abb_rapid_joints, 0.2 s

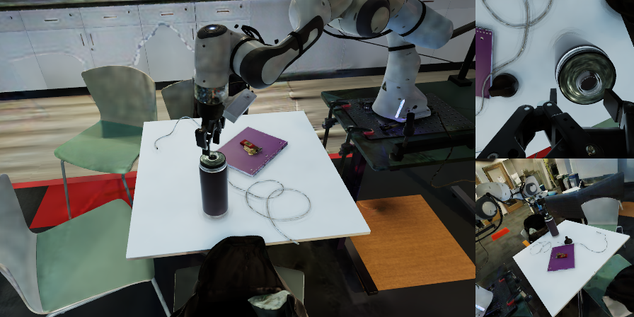R joints 20 60 4 -49 -7 110 57, 749 283 252, 4 -3 -100, 56 83 -1, 58. Camera 813 1122 860, -13 -78 -61, -99 17 0
MoveAbsJ [19.6,59.8,4.0,-48.5,-6.9,110.4,57.4], vmax, fine, tool0;
g_MoveTo 58.1;

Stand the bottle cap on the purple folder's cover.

MoveAbsJ [19.3,63.2,4.9,-43.5,-5.4,108.1,57.2], vmax, fine, tool0;
g_MoveTo 58.2;
